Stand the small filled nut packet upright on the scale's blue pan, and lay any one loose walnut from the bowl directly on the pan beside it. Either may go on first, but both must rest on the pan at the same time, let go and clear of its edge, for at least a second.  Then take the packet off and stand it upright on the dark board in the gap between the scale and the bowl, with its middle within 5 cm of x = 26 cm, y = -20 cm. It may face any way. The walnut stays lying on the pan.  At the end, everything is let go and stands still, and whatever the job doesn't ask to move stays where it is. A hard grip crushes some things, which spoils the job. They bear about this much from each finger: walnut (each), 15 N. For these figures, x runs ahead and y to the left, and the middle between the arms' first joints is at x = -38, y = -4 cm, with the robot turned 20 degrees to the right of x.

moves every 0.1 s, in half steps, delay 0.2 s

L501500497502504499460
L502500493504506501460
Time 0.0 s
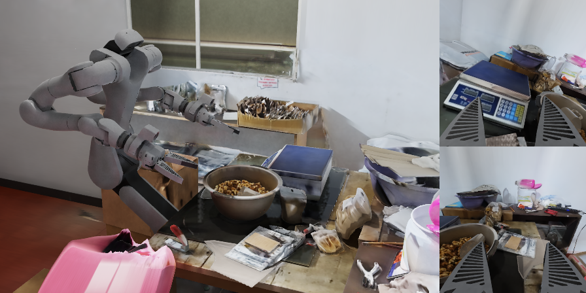C520 R472662617589534469467500406119e325625690 L514664733587534464476466409119e357625780

L506496481507514502460e532524561
L510494475511522500460e552536579
L513492459516534498464
L515492454519538500488
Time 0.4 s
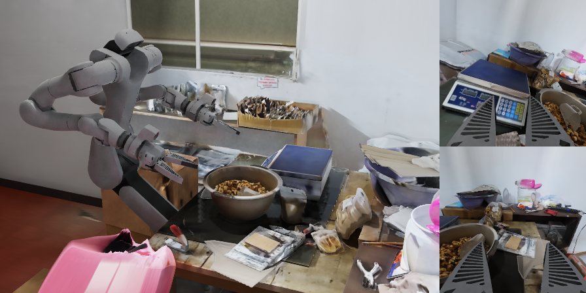C520 R472662617589534469467500406119e325625690 L515665731581538456465472410035e366632789

L518488445523544500500
L521486441526548501500
L524484438529548502500
L528486441530546502500e742486611
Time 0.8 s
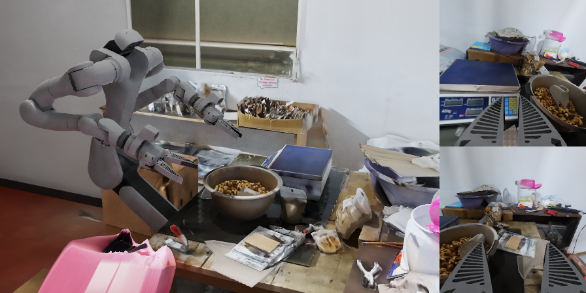C520 R472662617589534469467500406119e325625690 L517666721563549441440484422028e392642804

L532490446535542502500e750402629
L530502447541544507500e768332618
L532506442551546511500e801276581
L542506445558544513500e806210530
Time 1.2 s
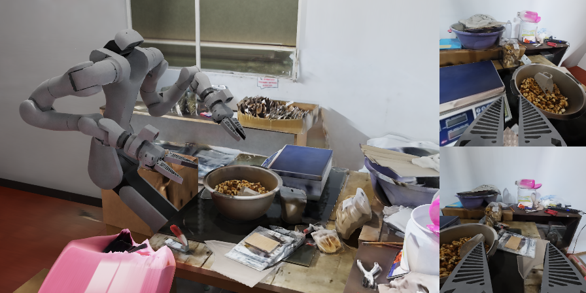C520 R472662617589534469467500406119e325625690 L518665709547559434423490436028e428638815

L556506454565536515500e804216454
L578504470571524513500e787272377
L586506467576518515500e775284314
L586510456585520518500e763248256
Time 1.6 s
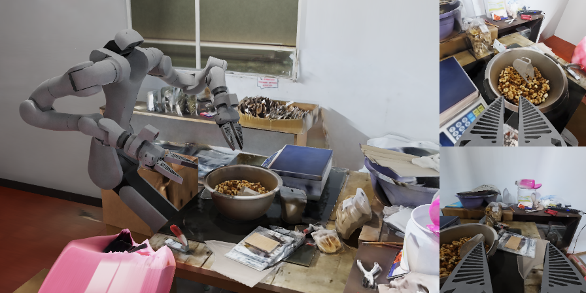C520 R472662617589534469467500406119e325625690 L514671692521577440410492458028e470613814

L585516448593526517500e735200207
L589522447600530513500e690160149
L598538458604532505500e636160122
L610554475607532496500e574176099
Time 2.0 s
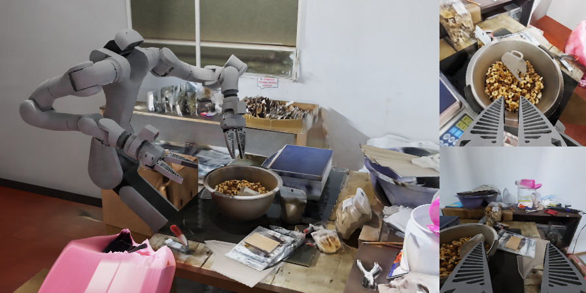C520 R472662617589534469467500406119e325625690 L510677676499587451406482469028e494598790

L637562502600528483500e519222121
L656560520590524472500e471280153
L661538529569516467500e444340227
L633512514542510470500e436406310
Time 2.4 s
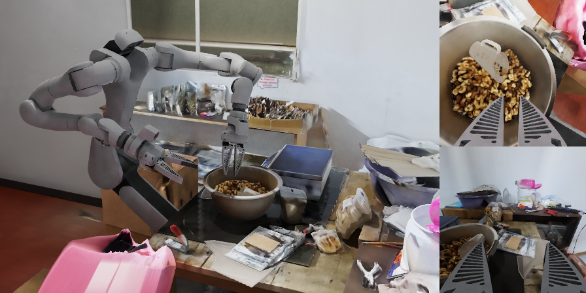C520 R472662617589534469467500406119e325625690 L512692672488598488403486481028e503577753

L570490483514506480500e458456407
L517500481502504493500
L501504491
L501502497
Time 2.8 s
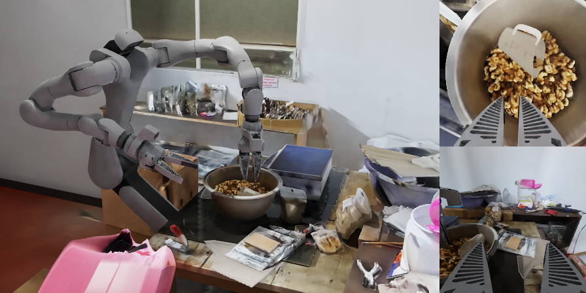C520 R472662617589534469467500406119e325625690 L525693672499600501401499483028e498565730

hold
hold
L500508500
L499514498
L497524499
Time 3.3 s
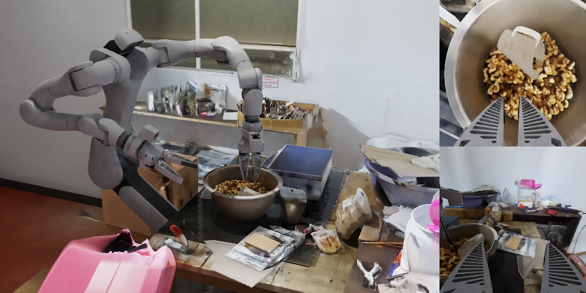C520 R472662617589534469467500406119e325625690 L525694671499600500401499483028e497566729

L495532498e491498482
L496528499e488492479
L504508488
L502506493
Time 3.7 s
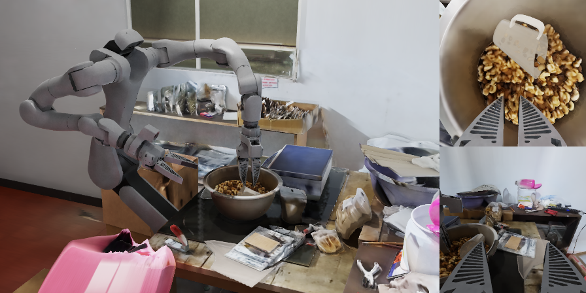C520 R472662617589534469467500406119e325625690 L524700672499600501401499483028e497567727

L497506497
L497506499e488488485
L497506499e486486484
L500500500
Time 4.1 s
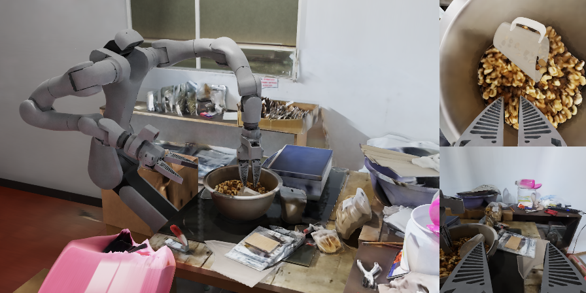C520 R472662617589534469467500406119e325625690 L525701672499600501401499483028e496566726

L500500500500500500500
L501496502
L503492501
L503494501
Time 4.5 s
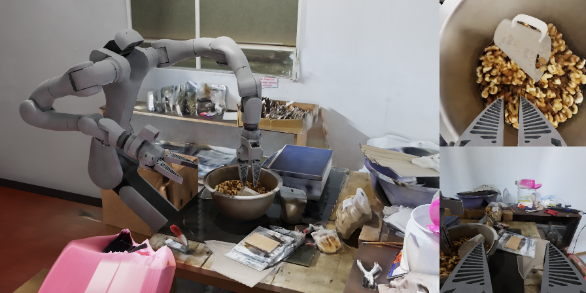C520 R472662617589534469467500406119e325625690 L524701672498600501401499483028e496566726

hold
hold
L497498499
L494498494
L494500496
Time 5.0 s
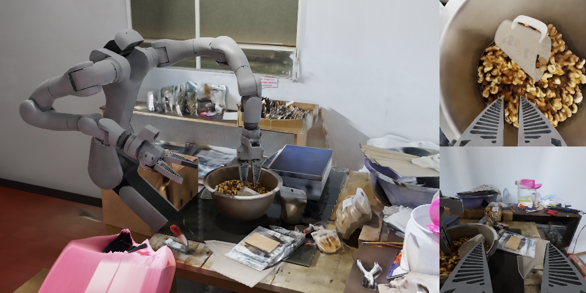C520 R472662617589534469467500406119e325625690 L525700672499600501401499483028e496566726

L495500498e493492492
Le493492492
L497496492
L496500495
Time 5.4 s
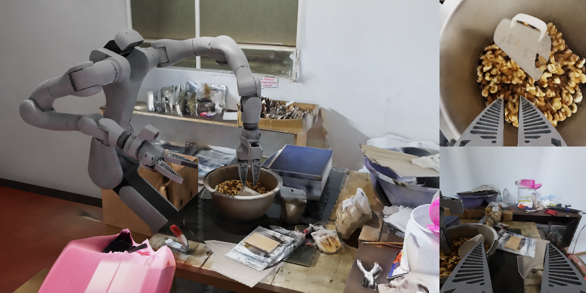C520 R472662617589534469467500406119e325625690 L524700672499600502401499483028e495565725

L497502497
hold
hold
hold
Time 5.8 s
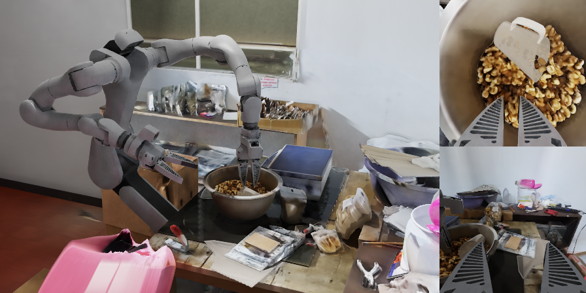C520 R472662617589534469467500406119e325625690 L524700672499600501401499483028e495565724

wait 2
L498500501
L498502501
L500504500
L500504500e490490489
Le490490489
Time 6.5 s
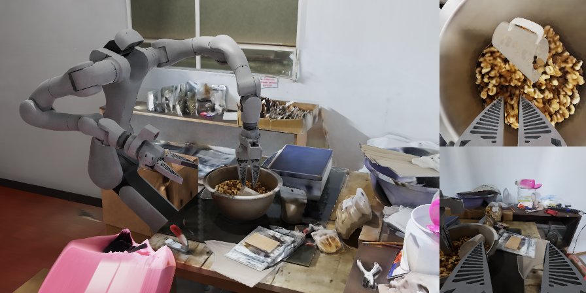C520 R472662617589534469467500406119e325625690 L524701672498600501402499483028e494564724

L500500500
L500500500500500500500
L500498500
hold
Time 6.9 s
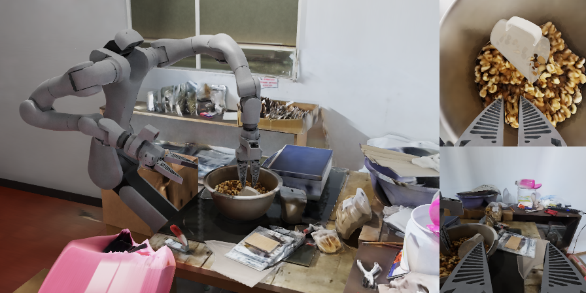C520 R472662617589534469467500406119e325625690 L523701672498600502402499482028e494564723

hold
hold
L499500503500500500487
L499500503500500500487
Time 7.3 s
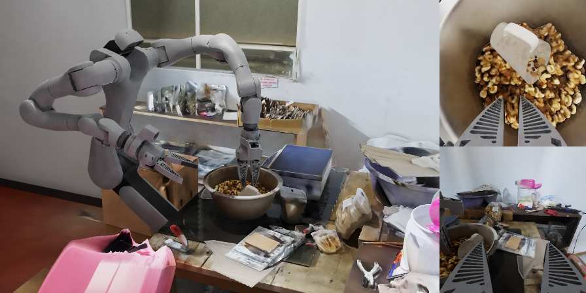C520 R472662617589534469467500406119e325625690 L523701672498600502402498482028e494564723

L501498502500500500495
hold
hold
hold
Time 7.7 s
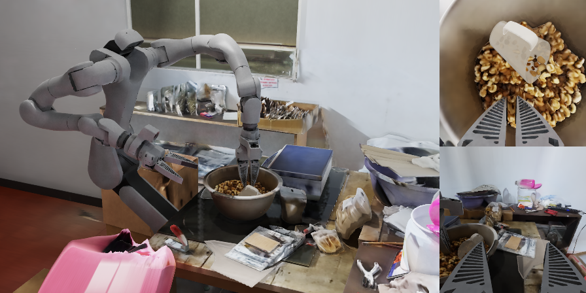C520 R472662617589534469467500406119e325625690 L523701673498600502402498482016e494563723

L500494500
L500486500
L500472500
L499460498
L499442498e480454497
L499428498e475446496
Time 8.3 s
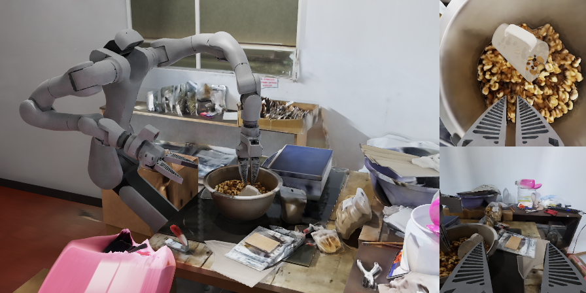C520 R472662617589534469467500406119e325625690 L524696673498600502402499482016e493560724

L505424490
L501434496
L499454498
L502470499
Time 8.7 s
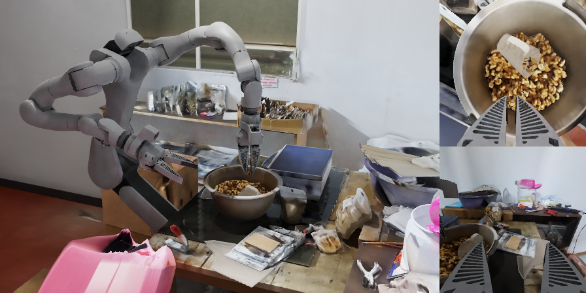C520 R472662617589534469467500406119e325625690 L523683673498600502402498482016e489552724

L502486499e483484489
L502494499e485488488
L499496492
L499498496
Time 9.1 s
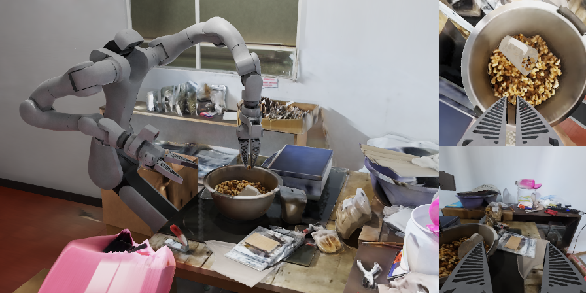C520 R472662617589534469467500406119e325625690 L524679673498600502402498482016e487548724

hold
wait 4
R500500500500500500460 L504498505
R500500500500500500460 L510496509
R508500499501498502463 L524488525
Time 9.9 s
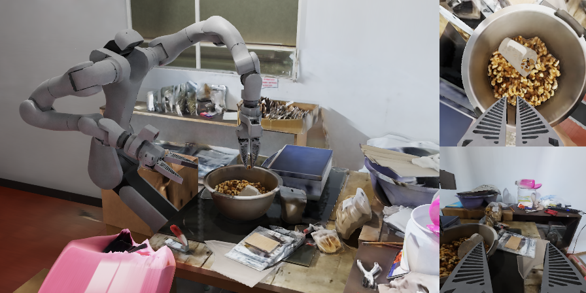C520 R472662617589534469467500406086e325626689 L523679673497600502402498482016e487547724

R516500498499494504486 L534484536e497480516
R538494499501488508494 L549480553e503476531
R552492498500482513500 L560476559497502497500
R580484497500476517500 L568484577493500498500
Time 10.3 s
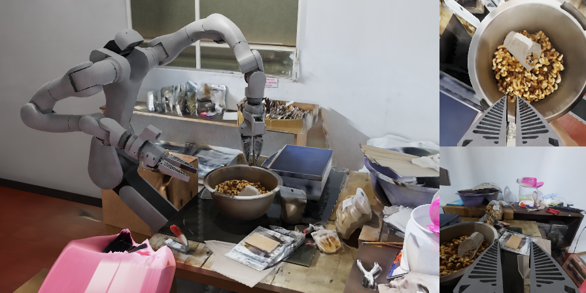C520 R476663616588540474472499404059e334639680 L530676682498600502402498483016e488545730

R598480494501470521500 L574488586493498498500
R620474491498462518500e699600203 L577492589490498497500
R591470486498474518500e641514188 L546494551493500498500
R602478476496470529500e658438154 L546496551493500498500
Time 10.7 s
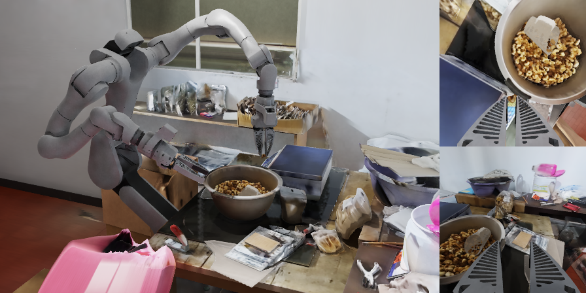C520 R490663618587549490489500401059e354657654 L544675699499600497402498482016e492542742

R625482482497470539500e702390151 L565498574493502498500
R652476479496472548500e735332150 L577498591490500497500
R667476486496486553500e754292179 L576496581490498497500e518520572
R673474472492506556500e776278235 L571496579490498497500e517524564
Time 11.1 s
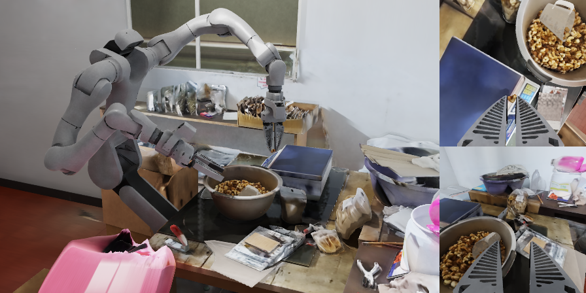C520 R506665630582556507506505400059e376655623 L556674713500600492401498484016e495544753

R663486452491536557500e748192251 L561504576491498499500
R651498429486562556500e740106288 L557502571493500498500
R605514379485570552500e680138333 L535500538
R598544341482594555500e686106378 L529508532
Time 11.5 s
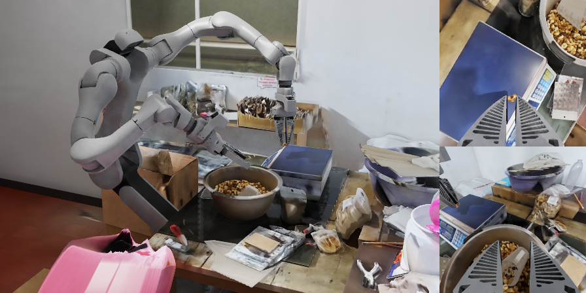C520 R527659657575562523522510403059e403640601 L568674727501599486401498483016e497547762

R606558311480612556500e703070433 L534514541497500499500
R612572281475622556500e701104479 L536524547e514534522
R621580252468630552500e696132519 L529530539497500499500
R626584223461626544500e675176543 L517544530
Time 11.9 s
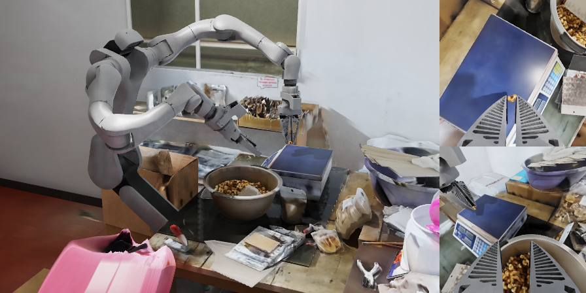C520 R534662676565571527517520404059e425618594 L574677734501599484401499484016e499552765

R633580201453620536500e652226562 L515548524
R632562189451608524500e620278567 L510544516
R628534213455590510500e590336567 L505538509
R606488298466556495500e558394554 L504526505
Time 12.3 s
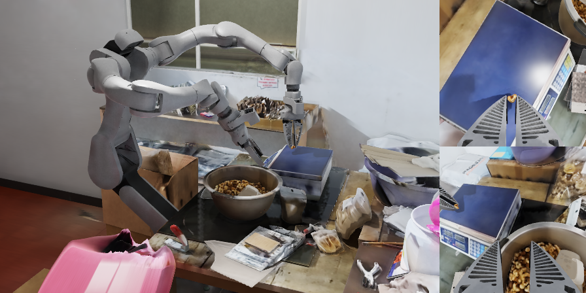C520 R541678665553585504485514402059e440596597 L576684737501599484401498483016e501558766

R563460443488514490500 L503516503
R514490503 L504506501
L504502501
L506500500
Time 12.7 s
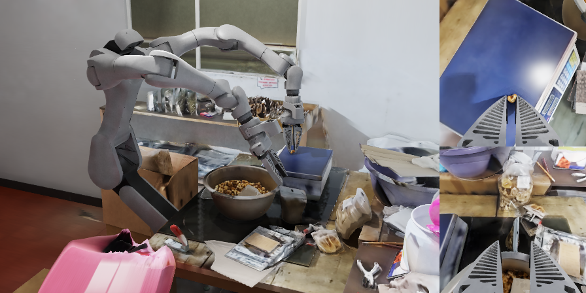C520 R555677640552583479462500408059e449580603 L576688738501599484401498483016e502560765

L506500500
L503500501
L503500501
hold
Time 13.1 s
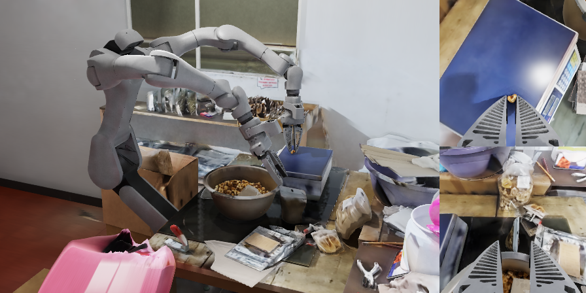C520 R554677640552583479461500408059e449580604 L577688738501599484401499483016e502560765

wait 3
R503502497500500500493 L500500500498500501534
R505506496500500500493 L500500500498500501534
R508516497e509482514 L499492503500500500518
R509526497e513482519 L498484501
R526520495 L498460505
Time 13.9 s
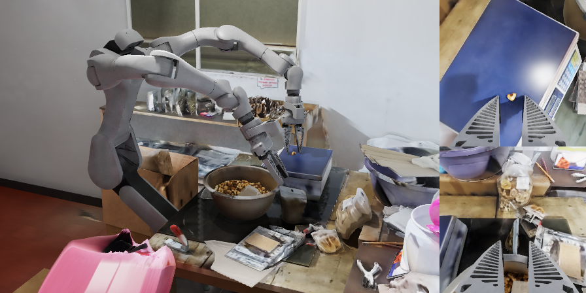C520 R554680639551583479461500408052e450580604 L577687737501599483401499484049e502559766

R527530492 L495442510
R523544492 L488426526
R521548493 L478420540
R517544494e516516520 L473430548
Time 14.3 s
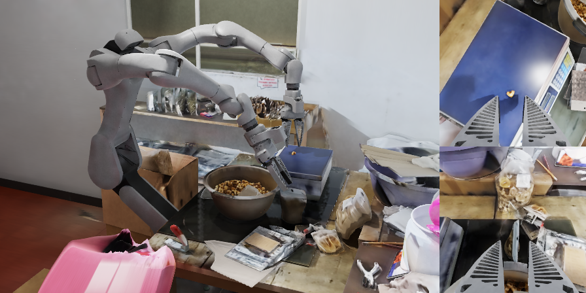C520 R561686637552582479461501408052e453581608 L574676741501599484401498484049e498552771

R513538495e513512519 L471442549
R515526499 L473454542
R508524497 L478462533e471482551
R502520499 L487474522e480492539
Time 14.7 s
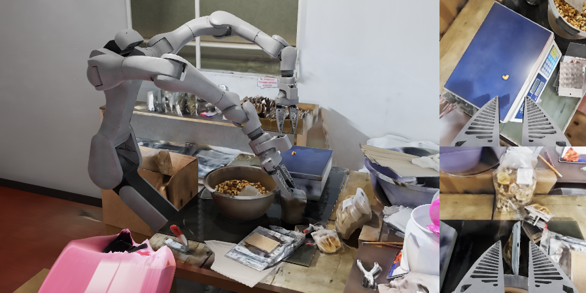C520 R565691636553582479461501408052e455584611 L569667749501599484401499484049e493546779

R500514500 L490486514
R498510501 L494494506
R496508501 L497498503
R496506501 L497500503
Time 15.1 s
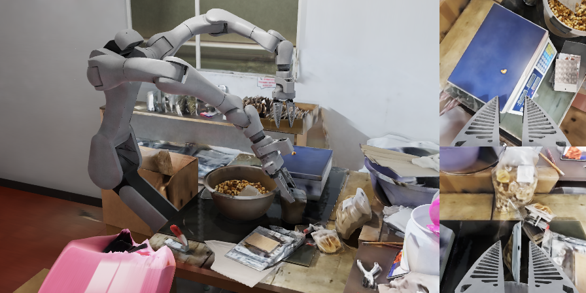C520 R566693635552583479461501408052e455586612 L567663752502599484401499484049e490544784

R496504501 L497500503
R496504501
R496504501
R496504501
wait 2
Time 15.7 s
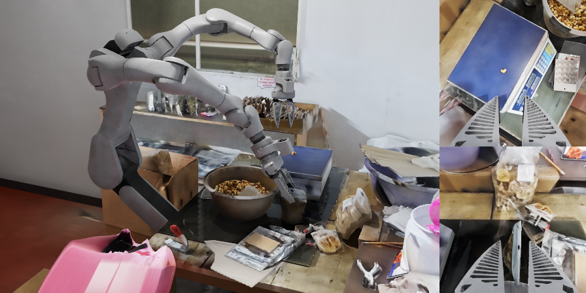C520 R565694635552583479461501408052e455586612 L567663753502599484401499484049e490543785

hold
R500500500500500500460
R500500500500500500460
R500500500500500500479
R500500500500500500495
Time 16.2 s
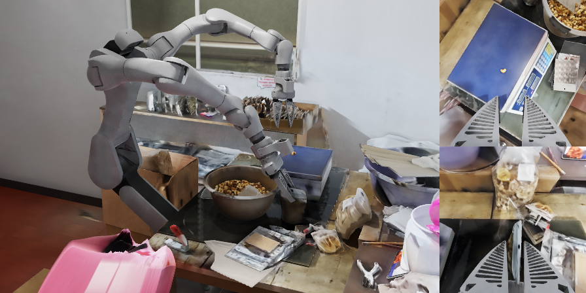C520 R565694636552583479461501408016e455586612 L567663753501599484401499484049e490543785

R500500500500500500495
R500500500500500500495
R504492499500500500505
R506484500
R513472500
R519460500
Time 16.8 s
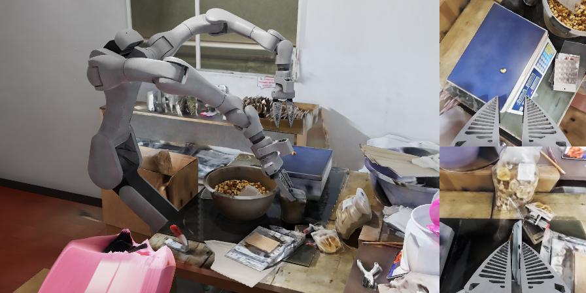C520 R565693635552583479462500408016e455585612 L567663753501599484401499484049e490543785

R525442498
R528428496
R525420498
R519418500
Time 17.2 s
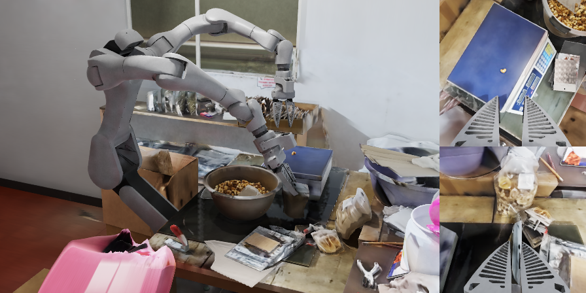C520 R569683635551583479462500408016e456581612 L567663753501599484401499484049e490543785

R513438500
R510456498
R506476500
R504486501
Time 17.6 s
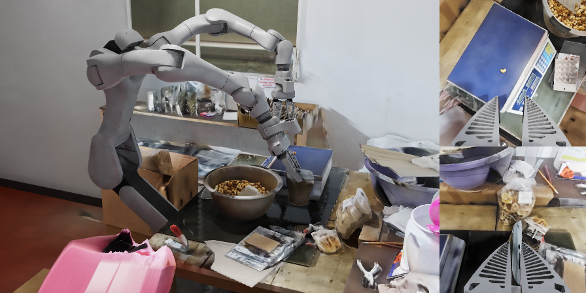C520 R570673635552583479462500408016e456577613 L567663753501599484401499484049e490543785

R503492501
R503494503
R503494503
R503494503
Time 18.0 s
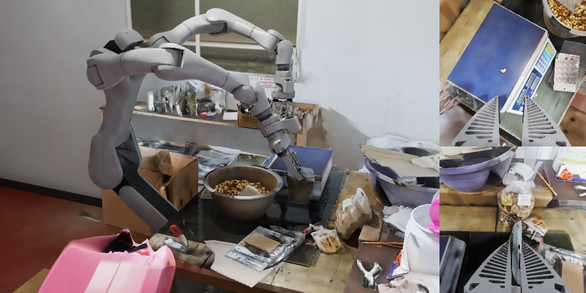C520 R571672634552583479462500408016e456576613 L567663753501599484401499484049e490543785

R503494501
R503496501
hold
hold
hold
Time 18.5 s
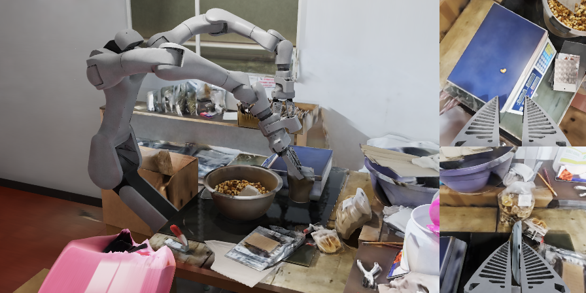C520 R571672635552583479461500408016e456576613 L567663753501599484401499484049e490543785

hold
R501492502
R501484504
R505466509
R507450512
R511438530499494498500
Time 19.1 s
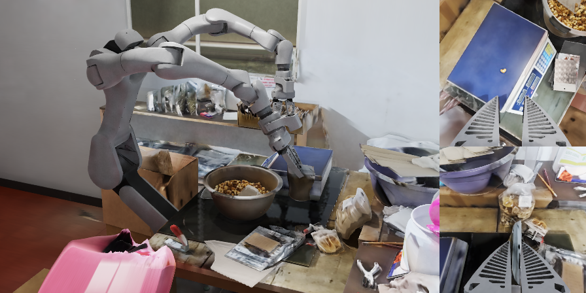C520 R571667636552583479461501408016e456573614 L567663753501599484401499484049e490543785

R512432545499490498500
R511446566498484501500
R510460581498480501500e514496527
R506482606500474500500e516508528
